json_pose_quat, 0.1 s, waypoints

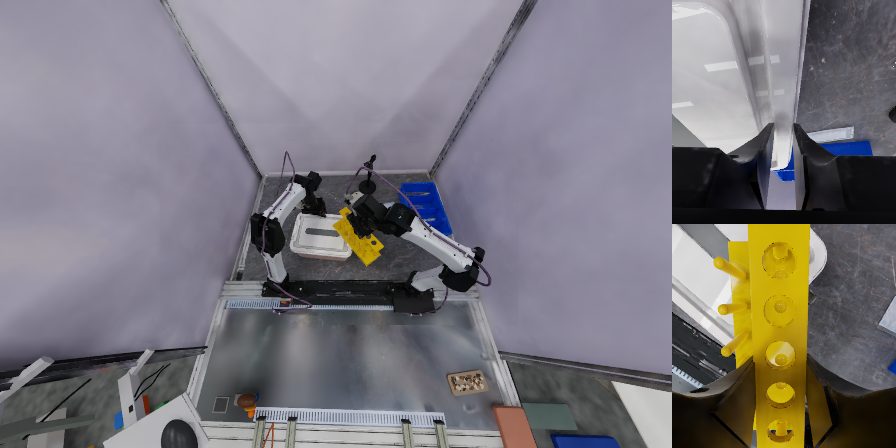R 192 -51 282, 49 38 -79, 61 -79 0, 39. L 336 112 162, 4 -11 -99, 99 -11 5, 16. Camera -164 12 955, 49 4 -87, 1 -100 -4
{"right": {"position": [0.192, -0.051, 0.282], "rotation": [0.107, -0.895, -0.305, -0.307], "gripper": 0.039}, "left": {"position": [0.336, 0.112, 0.162], "rotation": [0.056, 0.744, 0.665, -0.024], "gripper": 0.016}}

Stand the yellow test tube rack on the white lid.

{"right": {"position": [0.192, -0.050, 0.282], "rotation": [0.110, -0.895, -0.307, -0.305], "gripper": 0.000}, "left": {"position": [0.338, 0.112, 0.160], "rotation": [0.062, 0.737, 0.673, -0.009], "gripper": 0.000}}
